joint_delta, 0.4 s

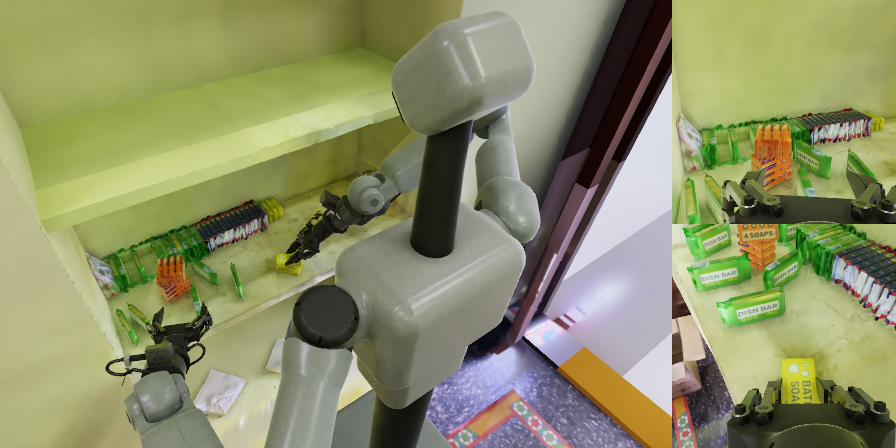R joints 44 49 -94 122 101 -18 17, 430 64 45, 35 61 -72, 87 -49 1, 37. L joints 134 -47 -87 -127 -57 4 27, 355 369 125, 89 -37 -27, -39 -92 0, 89. Camera -353 424 926, 62 -42 -66, -55 -83 0

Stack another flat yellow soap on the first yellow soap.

R486510492484480507483463 L500500500500500500500501
